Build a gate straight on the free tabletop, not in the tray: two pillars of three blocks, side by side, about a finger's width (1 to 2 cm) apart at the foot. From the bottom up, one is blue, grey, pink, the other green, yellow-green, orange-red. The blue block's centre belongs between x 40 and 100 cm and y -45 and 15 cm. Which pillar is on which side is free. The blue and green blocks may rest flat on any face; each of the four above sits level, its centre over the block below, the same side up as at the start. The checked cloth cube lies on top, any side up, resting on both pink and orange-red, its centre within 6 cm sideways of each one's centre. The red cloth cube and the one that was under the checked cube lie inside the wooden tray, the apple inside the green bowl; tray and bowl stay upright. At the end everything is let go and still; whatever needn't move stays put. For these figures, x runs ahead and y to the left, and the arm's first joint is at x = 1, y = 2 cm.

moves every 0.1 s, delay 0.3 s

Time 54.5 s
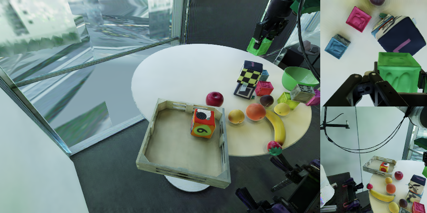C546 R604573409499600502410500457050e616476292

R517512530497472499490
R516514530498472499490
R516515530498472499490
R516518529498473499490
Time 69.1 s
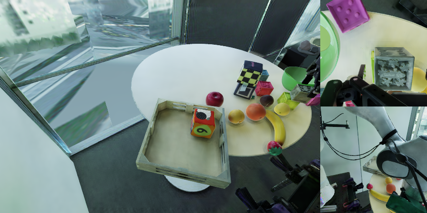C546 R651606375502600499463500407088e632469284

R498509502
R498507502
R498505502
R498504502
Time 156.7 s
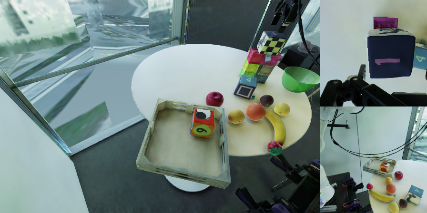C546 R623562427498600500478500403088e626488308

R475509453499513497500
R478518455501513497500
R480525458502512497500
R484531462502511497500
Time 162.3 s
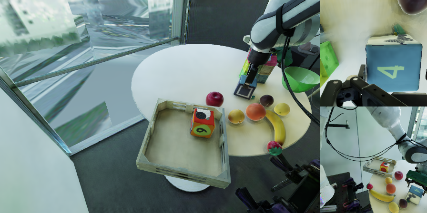C546 R602616400502600499452500413088e615485303

R500509503500498503500
R499509503500498503500
R499506504500498503500
R499504504500498503500
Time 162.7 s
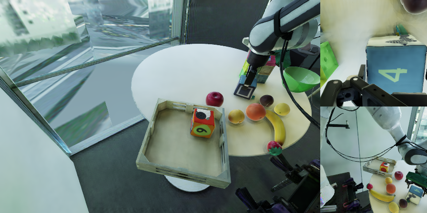C546 R602618400502600499452501412088e615486304

R499502504500498503500
R499501505500498503500
R499501505500498503500
R499501505
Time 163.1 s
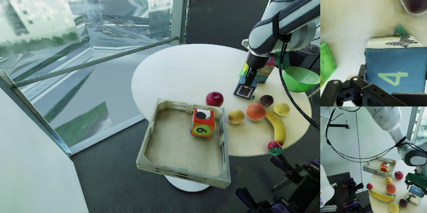C546 R602619400502600499452500412088e615486304

R499501504
R499501504
R498501502
R498501501
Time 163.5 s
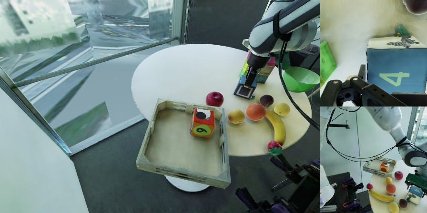C546 R602619401500600499453499412088e616486305

hold
hold
hold
hold
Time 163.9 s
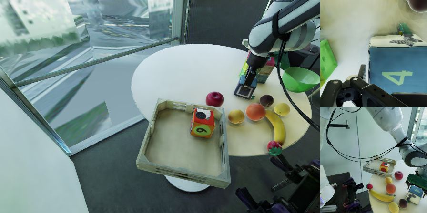C546 R602620401499600499453499412088e616487305

R501499499500500500460
R501499499500500500460
R501499499500500500460
R501499499500500500460
R501500499500500499460
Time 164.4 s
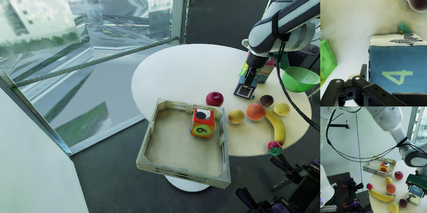C546 R602620401499600499453499411079e616487305

R501500499500500499460
R501500499500500499460
hold
hold
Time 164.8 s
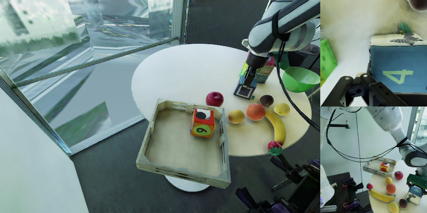C546 R602620401499600499453499411068e616487305

hold
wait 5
R499491498
R496483496
R489472492
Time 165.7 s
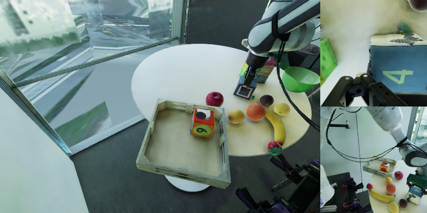C546 R602620402500600500454499411068e615487305

R482463487500499500490
R475459480
R472459475499499500490
R470462471498499500490
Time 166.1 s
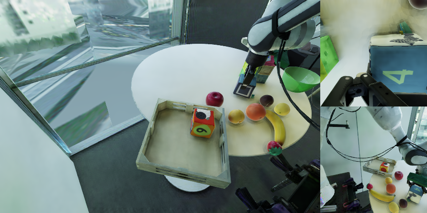C546 R600617402500600501455501411068e615486304

R470465470498499500490
R470468470498499500490
R470470470498498500490
R469471470
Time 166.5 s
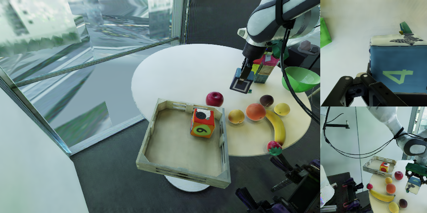C546 R591607398500600501457501410068e614481298

R467472470499498500490
R467473470
R466474469499498500490
R467475469498498500490
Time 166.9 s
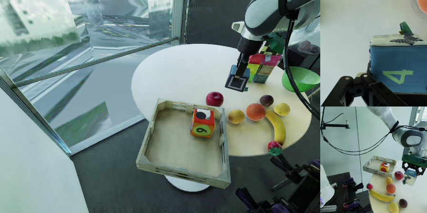C546 R580599392500600501460500408068e613477292

R467476470498498499490
R467477470499498499490
R467477471499498499490
R466478471
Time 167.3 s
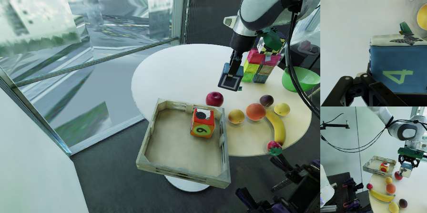C546 R569593385499600501463500407068e611474287

R466479471499498500490
R466481472499498500490
R466482473499498499490
R465483473499498499490
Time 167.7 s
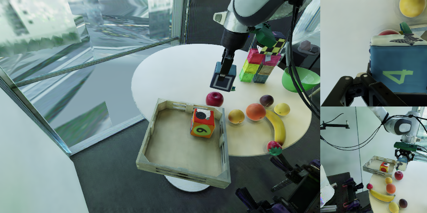C546 R557588378499600501466500406068e610472283

R464483474499498499490
R463484476499498499490
R463485477499498499490
R462488477499498499490
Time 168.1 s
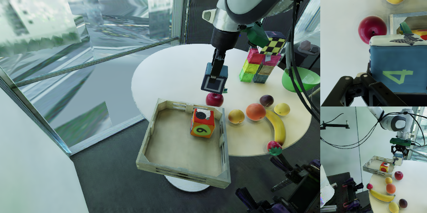C546 R546585370499600501469500405068e609471279

R461490478499498499490
R461495478499498498490
R460499479499498498490
R460506481499498498490
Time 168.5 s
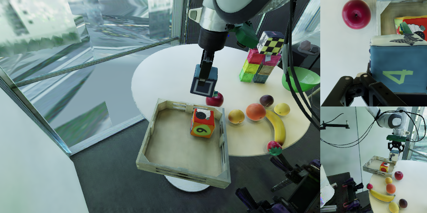C546 R534582363498600500473500404068e607471277

R460512482499498498490
R464520485
R466526488499499499490
R474531494
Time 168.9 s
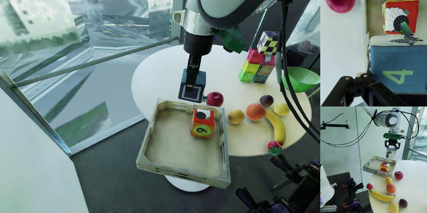C546 R522582355499600501476500403068e603472276

R480532499
R485530503
R488519505
R490514505
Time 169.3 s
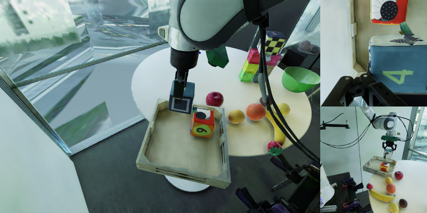C546 R515590349500600499478499402068e598475278

R491511505
R491510504
R492510504
R492510504
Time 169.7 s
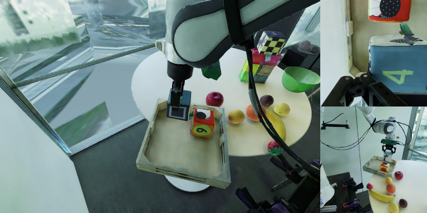C546 R513597349501600499478499402068e595478280

R492510503
R493509503
R493509503
R493506503
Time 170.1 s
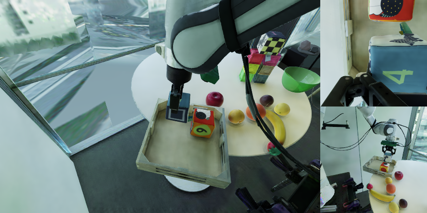C546 R513601349501600499478499402068e594480281

R493503503
R493501503
R493499503
R494499503
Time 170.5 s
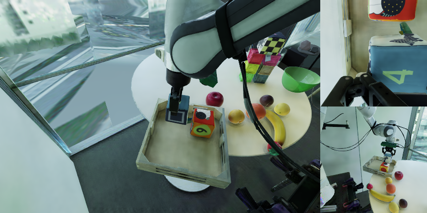C546 R513603349501600499478499402068e593481282

R496500503
R498500503
R500501502
hold
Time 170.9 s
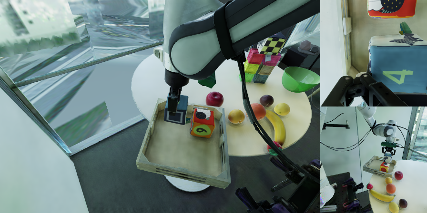C546 R511603349500600500478500403068e593481282

hold
hold
hold
hold
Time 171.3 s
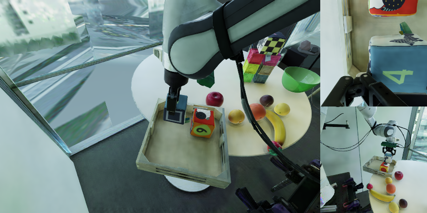C546 R511603350500600500477500403068e593481283

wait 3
R501506500
R500513500500499500490
R501522500
R501527499
R501525499
R501522499
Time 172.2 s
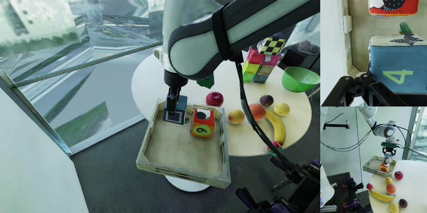C546 R511605350499600500477500403068e592482283

R501517499
R501513499
R501511499
R501511499
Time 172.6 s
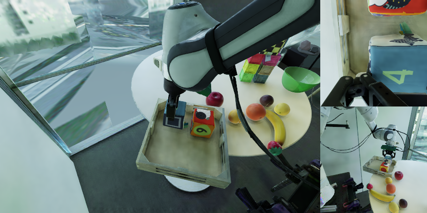C546 R511612350500600499478499403068e590485285

R501510499
R501509499
R501509499
R501506499
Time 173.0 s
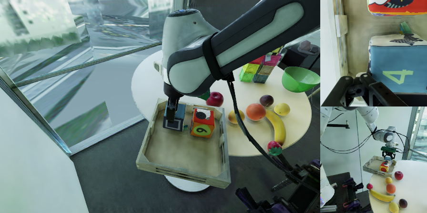C546 R511615350500600499478499403068e589486286

R501504499
R501502499
hold
hold
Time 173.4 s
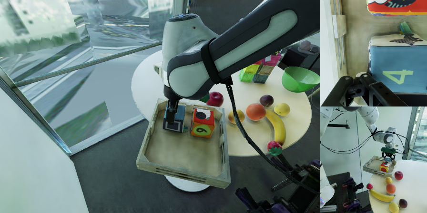C546 R511617350500600499478499403068e588487287

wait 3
R501500499500499500520
R501500499500499500520
R501500499500499500520
R501500499500499500512
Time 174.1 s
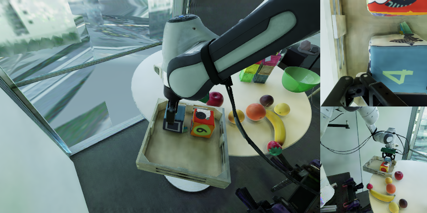C546 R511618350500600499478499403068e588487287

hold
hold
hold
hold
